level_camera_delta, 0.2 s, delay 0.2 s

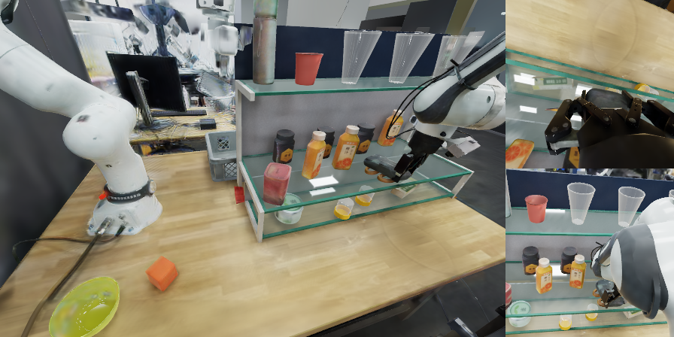R 525 386 549, -7 100 2, -86 -5 -51, 82. Camera 537, 1 55 84, 100 -3 0

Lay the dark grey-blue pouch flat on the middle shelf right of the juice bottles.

R502481499500500500488
